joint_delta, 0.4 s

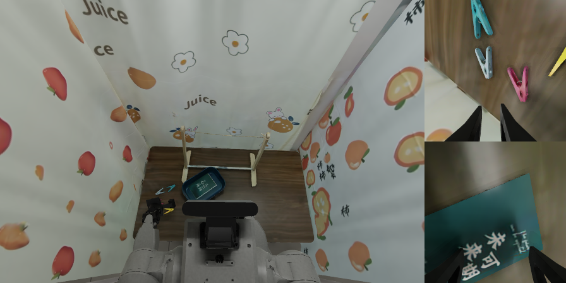R joints 30 -9 16 125 92 -31 80, 288 -143 22, 24 -4 -97, 94 -22 25, 63. L joints -40 15 9 -133 -74 19 58, 317 336 93, 56 15 -82, -79 -22 -58, 18. Camera 45 13 1304, 47 2 -88, 2 -100 -1

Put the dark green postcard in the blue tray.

R567443439531420563439501 L500500500500500500500501
